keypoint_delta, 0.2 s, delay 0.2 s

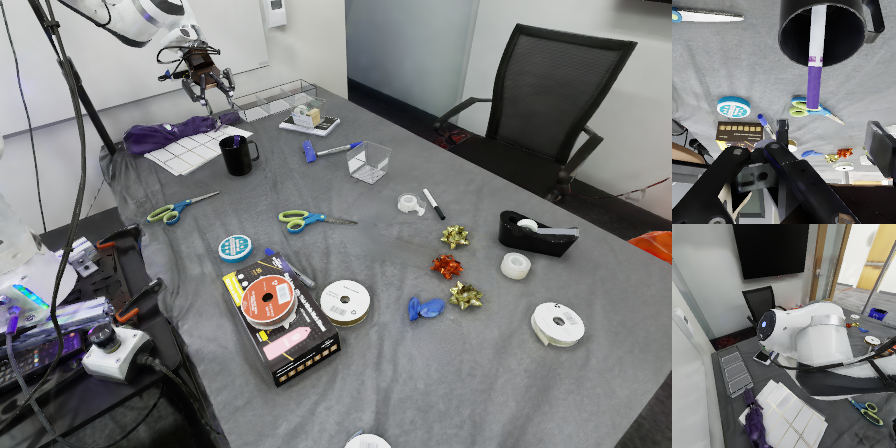R -344 407 966, 39 73 -56, 82 0 57, 60. Camera 615, -3 67 74, 100 5 0

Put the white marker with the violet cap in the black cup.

R501504503499500500499501500
